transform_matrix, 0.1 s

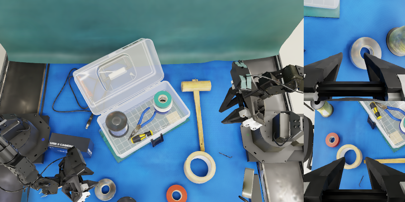R -12 -223 303, -19 63 -75, 97 1 -24, 33. L -151 182 75, 15 -64 -75, -84 -49 25, 35. Camera -282 2 1018, 40 -2 -91, -2 -100 2
right matrix: 0.147 0.970 -0.191 -0.012 0.777 0.006 0.630 -0.223 0.613 -0.241 -0.753 0.303; gripper: 0.033
left matrix: 0.524 -0.837 0.154 -0.151 -0.592 -0.488 -0.641 0.182 0.612 0.245 -0.752 0.075; gripper: 0.035

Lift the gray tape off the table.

right matrix: 0.146 0.971 -0.191 -0.012 0.777 0.007 0.629 -0.224 0.612 -0.240 -0.753 0.303
left matrix: 0.524 -0.840 0.142 -0.158 -0.591 -0.479 -0.649 0.187 0.613 0.256 -0.748 0.068; gripper: 0.036
